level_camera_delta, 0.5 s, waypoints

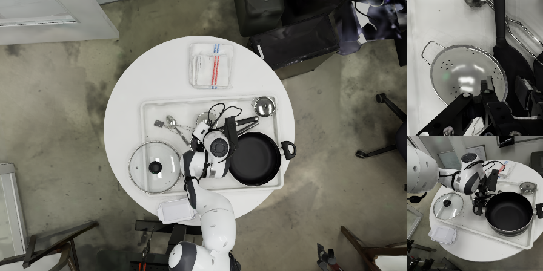R 27 1480 78, -8 97 23, 14 24 -96, 31. Camera 1526, 0 100 4, 100 0 0

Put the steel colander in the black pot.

R500502501500499499499
